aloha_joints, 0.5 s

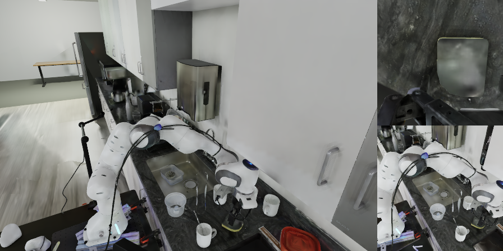R joints -19 29 -15 -101 12 123 20, 540 -333 199, -5 10 -99, 88 47 0, 84. Camera -8 -901 1054, 41 81 -42, 89 -46 0
[-0.339, 0.506, -0.267, -1.763, 0.216, 2.143, 0.347, 1.00]

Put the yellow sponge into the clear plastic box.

[-0.343, 0.543, -0.253, -1.785, 0.225, 2.202, 0.336, 1.00]
